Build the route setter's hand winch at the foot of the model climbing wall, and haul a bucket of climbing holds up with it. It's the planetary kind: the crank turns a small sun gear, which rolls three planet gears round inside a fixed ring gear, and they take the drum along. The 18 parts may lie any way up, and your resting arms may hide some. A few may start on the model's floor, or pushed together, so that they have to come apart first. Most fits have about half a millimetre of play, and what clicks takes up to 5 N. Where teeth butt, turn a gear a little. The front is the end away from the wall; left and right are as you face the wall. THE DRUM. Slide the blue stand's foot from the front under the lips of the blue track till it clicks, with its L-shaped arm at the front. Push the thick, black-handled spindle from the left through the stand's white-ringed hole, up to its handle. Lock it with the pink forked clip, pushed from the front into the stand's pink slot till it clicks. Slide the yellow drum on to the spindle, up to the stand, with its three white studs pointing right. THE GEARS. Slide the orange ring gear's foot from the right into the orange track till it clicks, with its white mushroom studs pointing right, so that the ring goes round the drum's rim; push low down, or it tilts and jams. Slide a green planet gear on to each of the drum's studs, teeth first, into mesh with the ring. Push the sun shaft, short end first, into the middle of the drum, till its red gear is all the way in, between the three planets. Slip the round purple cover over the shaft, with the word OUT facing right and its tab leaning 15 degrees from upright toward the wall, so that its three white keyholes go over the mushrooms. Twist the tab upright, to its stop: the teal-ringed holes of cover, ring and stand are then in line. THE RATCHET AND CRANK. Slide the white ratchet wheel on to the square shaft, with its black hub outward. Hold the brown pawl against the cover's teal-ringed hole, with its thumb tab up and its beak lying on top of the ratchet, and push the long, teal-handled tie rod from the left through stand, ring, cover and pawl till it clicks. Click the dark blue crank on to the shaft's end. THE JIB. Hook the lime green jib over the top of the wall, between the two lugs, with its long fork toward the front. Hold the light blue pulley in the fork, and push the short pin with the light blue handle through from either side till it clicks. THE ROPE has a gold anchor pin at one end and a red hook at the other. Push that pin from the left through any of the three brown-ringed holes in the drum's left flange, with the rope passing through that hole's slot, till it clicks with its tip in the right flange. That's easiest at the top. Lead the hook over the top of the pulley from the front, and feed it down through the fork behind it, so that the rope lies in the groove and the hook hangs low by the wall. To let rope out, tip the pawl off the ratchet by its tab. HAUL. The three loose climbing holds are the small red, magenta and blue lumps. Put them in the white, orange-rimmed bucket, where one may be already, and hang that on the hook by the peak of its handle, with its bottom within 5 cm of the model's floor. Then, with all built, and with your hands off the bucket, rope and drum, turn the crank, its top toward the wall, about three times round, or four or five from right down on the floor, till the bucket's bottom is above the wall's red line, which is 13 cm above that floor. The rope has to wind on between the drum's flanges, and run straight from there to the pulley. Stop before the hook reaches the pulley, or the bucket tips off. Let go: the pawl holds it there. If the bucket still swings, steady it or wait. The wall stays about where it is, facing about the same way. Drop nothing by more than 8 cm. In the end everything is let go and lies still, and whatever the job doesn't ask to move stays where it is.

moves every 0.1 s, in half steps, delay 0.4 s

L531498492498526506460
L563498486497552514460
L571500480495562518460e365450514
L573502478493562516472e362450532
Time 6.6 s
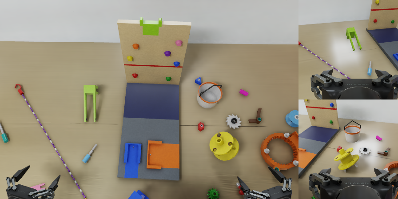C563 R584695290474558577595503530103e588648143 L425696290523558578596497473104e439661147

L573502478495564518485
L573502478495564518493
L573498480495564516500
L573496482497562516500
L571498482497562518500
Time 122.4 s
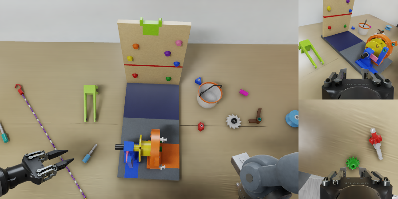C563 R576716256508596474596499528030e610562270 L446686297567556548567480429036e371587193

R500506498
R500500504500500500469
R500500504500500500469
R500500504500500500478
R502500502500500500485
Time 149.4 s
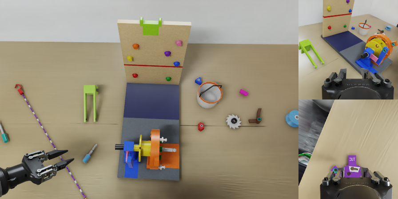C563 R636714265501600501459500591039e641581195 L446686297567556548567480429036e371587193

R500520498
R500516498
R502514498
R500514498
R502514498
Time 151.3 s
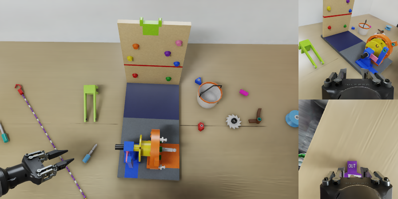C563 R635725265502600501458500591039e643587200 L446686297567556548567480429036e371587193

R500500500
hold
R500498500
R500496500
R498498498
R498498500
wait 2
R498498500500500500460
R498498500500500500460
R500498500500500500472
R500498500500500500477
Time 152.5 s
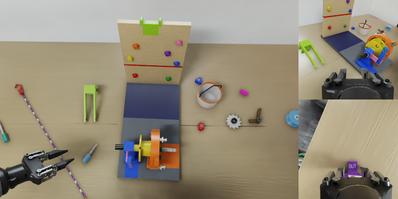C563 R635726265502600501458500591040e643587201 L446686297567556548567480429036e371587193

R500498500500500500477
R500500502500500500477
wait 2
R500476500
R500452500
R502438502
R498440502
R498466502
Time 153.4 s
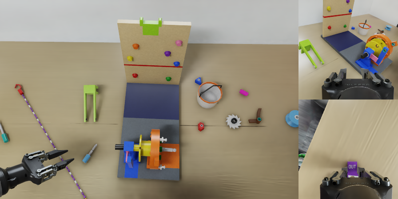C563 R635725265502600500458500591024e643586200 L446686297567556548567480429036e371587193

R498490502
hold
hold
hold
hold
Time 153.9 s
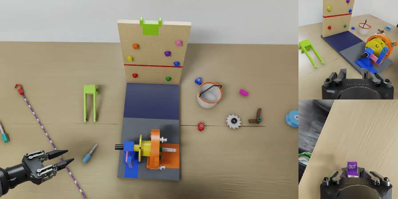C563 R635713265502600501458500591024e641581195 L446686297567556548567480429036e371587193

R469478512495504512490
R440454524490510525490
R421440549490514535490
R413440555488516539490
R406444560489516541490
R406448556487518541490
R404454556486520541490
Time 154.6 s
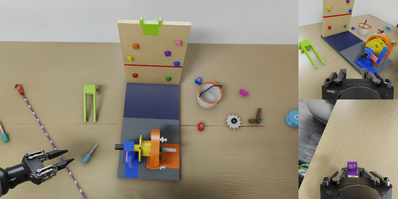C563 R625707267488599495463500593024e642584196 L446686297567556548567480429036e371587193

R402456558487520543490e511546551
R402460556485520543490e507548551
R403468550483520543490
R401472550485518543490
R405476550485518543490
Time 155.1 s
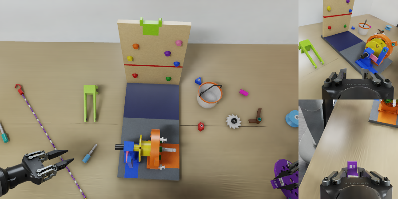C563 R594691282445583488479501598024e645598207 L446686297567556548567480429036e371587193

R405482548483518543490
R407488547484518541490
R409492545484516539490
R411496545484516539490e484578531
R413500543486516537490e478584527
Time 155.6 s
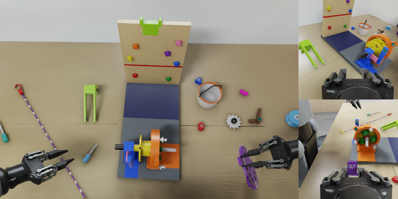C563 R570683294417555489492508599024e646611218 L446686297567556548567480429036e371587193

R417504541486516537490
R424510537486516533490
R428514536486514531490
R461512520493508518490
R492510506
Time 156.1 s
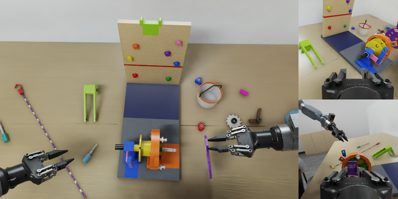C563 R543679306401516498502522598024e642629228 L446686297567556548567480429036e371587193

R508504506
R504504504
R502504502
hold
hold
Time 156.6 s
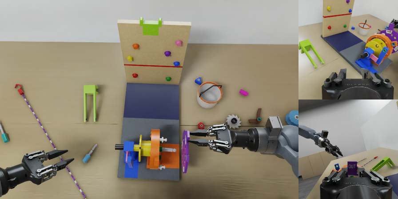C563 R534680310400503503504527596024e637640232 L446686297567556548567480429036e371587193

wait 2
R494500502502498500490
R486500503
R474498502
R466498502
R474496496
R490496495
hold
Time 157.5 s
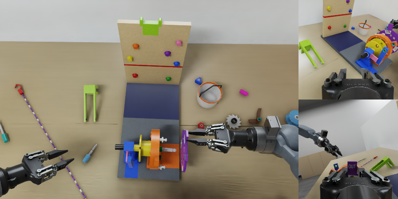C563 R533681311400503504504527596024e637641232 L446686297567556548567480429036e371587193

hold
R494498498502498500490
R490500499
R486498499
R486500499
R486498499
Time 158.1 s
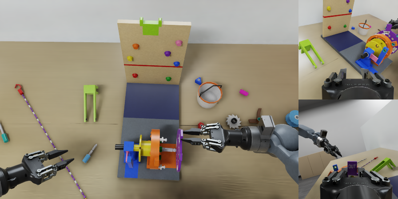C563 R529681311400503503504526596024e636642233 L446686297567556548567480429036e371587193

R486498499502500500490
R488498499
R486498499
R486498499
R484496499
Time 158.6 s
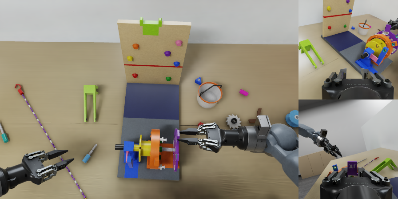C563 R526681312400503503504526597024e635643234 L446686297567556548567480429036e371587193

R490498499
R490498497
R488498499
R484498499
R490498499
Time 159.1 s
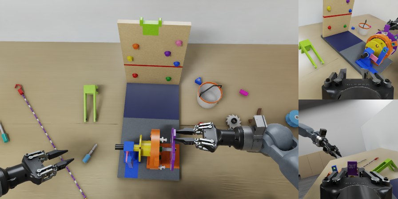C563 R524681312400503503504525597024e635644234 L446686297567556548567480429036e371587193

R490498499
R488498499
R486498499
R486498499
R486498499
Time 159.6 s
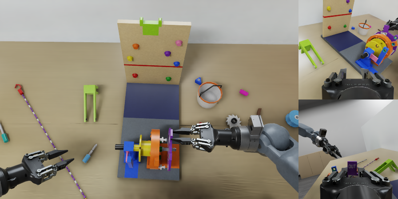C563 R521681312400503503504525597024e634645235 L446686297567556548567480429036e371587193

R486498499
R486498499500500502490
R484498499500500504490
R484498499
R488500499
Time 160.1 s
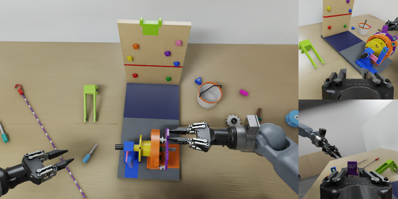C563 R519681312400503503504525597024e633645236 L446686297567556548567480429036e371587193

Re496510496
hold
hold
hold
hold
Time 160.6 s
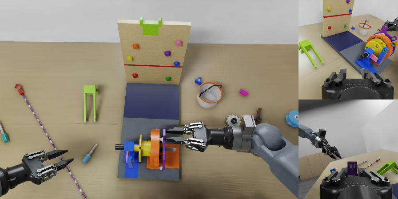C563 R516681312400502503504525597024e632647236 L446686297567556548567480429036e371587193

R500498498500502506490
R500498498497502510490
R502500498497502510490
R502500498498502508490
R500500500500502506490
R500500502504500504490
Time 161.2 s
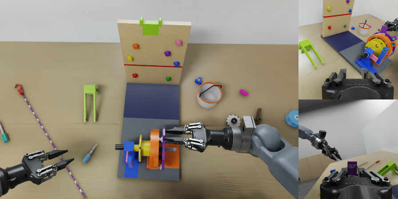C563 R516681312400498504504526597024e632649235 L446686297567556548567480429036e371587193

R500500500502500504490
hold
hold
hold
hold
